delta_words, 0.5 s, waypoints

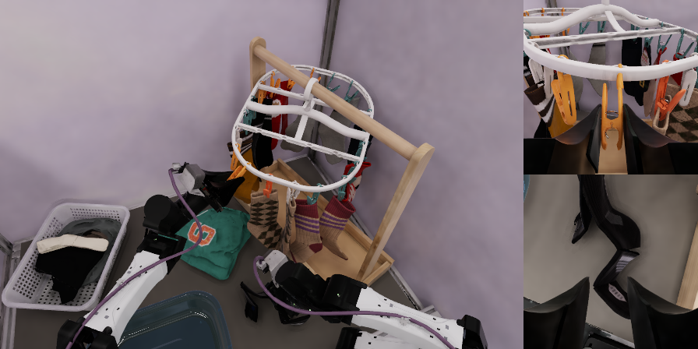R 42 871 342, -48 76 44, 68 0 73, 36. L -70 611 542, 75 -33 57, 61 4 -79, 19. Camera 1013, -1 74 67, 100 1 0

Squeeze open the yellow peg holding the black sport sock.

R right 0 tipaway 0 close 1 L left 13 down 13 away 18 tipnear 3 ccw 4 tipright 1 close 19
